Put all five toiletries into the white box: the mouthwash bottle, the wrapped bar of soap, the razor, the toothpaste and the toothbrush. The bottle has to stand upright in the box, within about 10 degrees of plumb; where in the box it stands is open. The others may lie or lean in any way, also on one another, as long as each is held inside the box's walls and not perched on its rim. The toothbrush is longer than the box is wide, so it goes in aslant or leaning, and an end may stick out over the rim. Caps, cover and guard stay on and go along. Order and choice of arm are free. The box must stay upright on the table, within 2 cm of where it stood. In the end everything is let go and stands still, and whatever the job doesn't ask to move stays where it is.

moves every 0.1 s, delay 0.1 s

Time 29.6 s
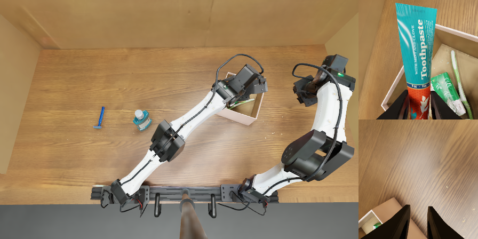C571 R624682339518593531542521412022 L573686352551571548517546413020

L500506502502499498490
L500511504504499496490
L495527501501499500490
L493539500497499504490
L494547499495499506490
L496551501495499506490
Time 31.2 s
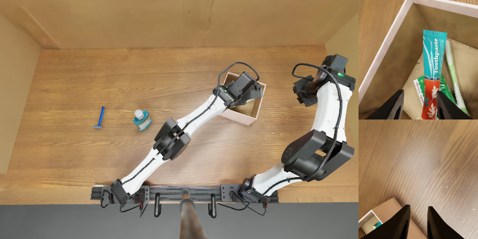C571 R624682339518593531542521412022 L574701353548575546516544411032

L489491508503497497500
L479472512502495498500
L466454531503490495508
L453453545502486495508
L440465549500483495500
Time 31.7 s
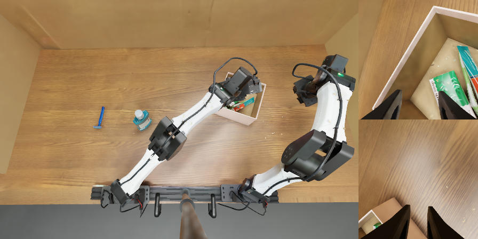C571 R624682339518593531542521412022 L569692359551569551522547415038

L435475548499481495500
L429485529492481499500
L425493512486481503500
L419502497482481505500
L416505490482480505500
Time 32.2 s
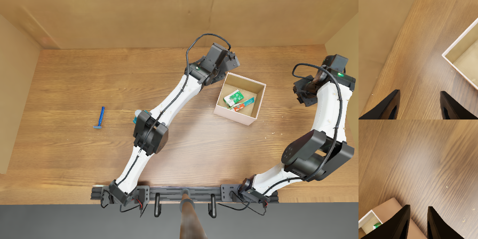C571 R624682339518593531542521412022 L541681373539573557542541419039

L413508486481479505500
L412508486481479505500
L413509486485479502500
L413510485489480500500
L414510482490480499500
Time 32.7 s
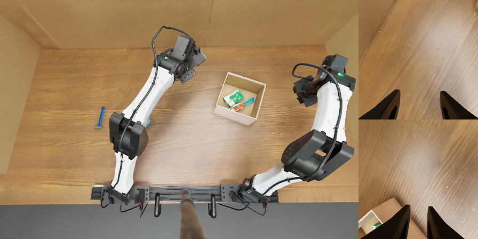C571 R624682339518593531542521412022 L504680368519586547560527425039

L417507483492481497500
L420510480492481496500
L421515476492482496500
L425521468492482495500
L428524463492483495500
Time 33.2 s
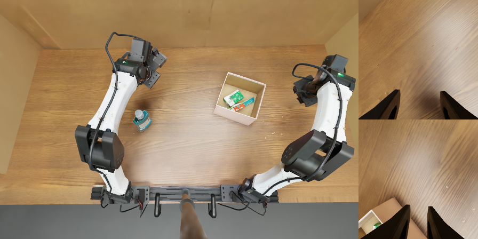C571 R624682339518593531542521412022 L467680360509589544579520442039

L431527458491483495500
L432528457492483494500
L433529456492484494500
L433529455492485494500
L435529456493486494500
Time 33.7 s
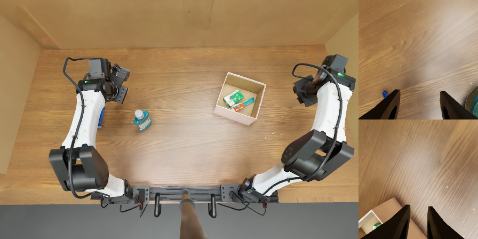C571 R624682339518593531542521412022 L435687343504592539593511464039

L435530456494487493500
L444533462494488493500
L453536468494488493500
L472538481495491493500
L485542489494493492500
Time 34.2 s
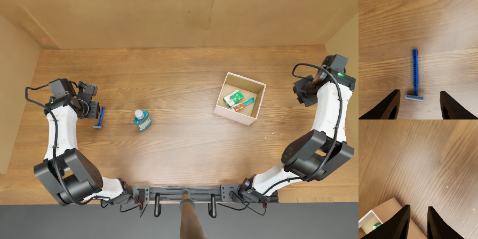C571 R624682339518593531542521412022 L408695329500593536599506487040

L498538493493496492500
L503531492493498493500
L504522493494498495500
L503520494495498495500
L503520494495498495500
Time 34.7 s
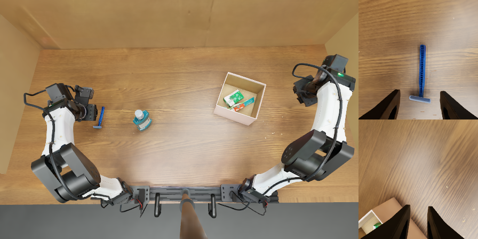C571 R624682339518593531542521412022 L405700328501594535599503490040

L503520494495498495500
L502518494495499496500
L501511496497499497500
L500505498
hold
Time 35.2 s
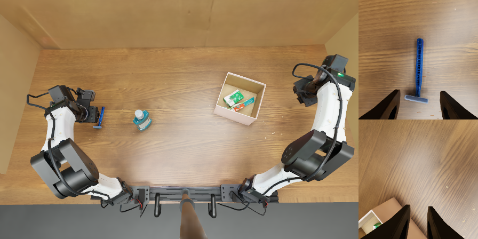C571 R624682339518593531542521412022 L405705327504595532600499491040

hold
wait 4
L501509502
L502518503500501500500
L503531506499502500500
L505538508499503500500
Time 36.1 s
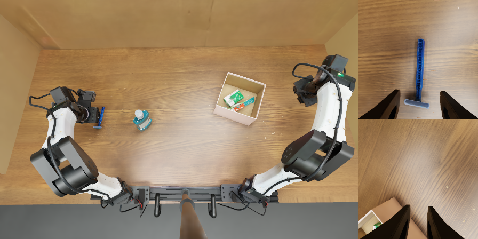C571 R624682339518593531542521412022 L405709327504595532600499492040

L505538510499503500500
L505534510499503500500
L506524510499503500500
L507517508499503500500
L506510507
